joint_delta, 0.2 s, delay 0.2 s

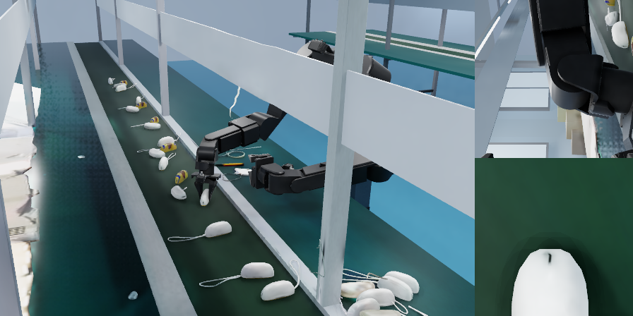R joints -47 -11 15 -35 5 42 68, 555 25 21, 12 17 -98, 87 -49 2, 29. L joints 33 -50 -48 76 -31 14 65, 445 211 206, 12 -99 0, 0 0 -100, 57. Camera 1038 1681 808, -33 -88 -34, -94 35 0

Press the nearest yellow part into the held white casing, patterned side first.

R494501502521502502496487 L500500500500500500500501
